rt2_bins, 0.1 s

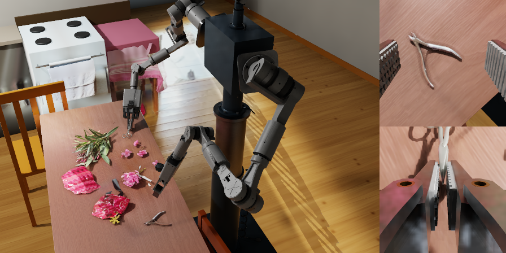R 367 -439 23, 31 62 -72, 90 -44 1, 6. L 400 217 159, 27 -27 -92, -70 -72 0, 65. Base. Camera 714 1366 1261, -29 -77 -56, -94 35 0

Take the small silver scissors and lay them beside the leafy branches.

0 128 127 128 128 128 128 161 128 128 128 128 128 128 45 128 128 128
